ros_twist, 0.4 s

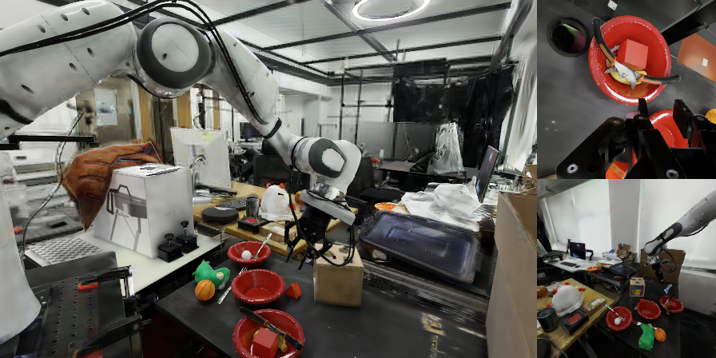R 582 -99 208, -53 3 -85, -57 73 38, 33. Camera 164 -563 564, 57 80 -21, 82 -58 1

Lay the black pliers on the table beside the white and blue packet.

twist: {linear: {x: 0.023, y: -0.043, z: -0.050}, angular: {x: 0.00, y: 0.04, z: 0.07}}
gripper: {position: 0.033}
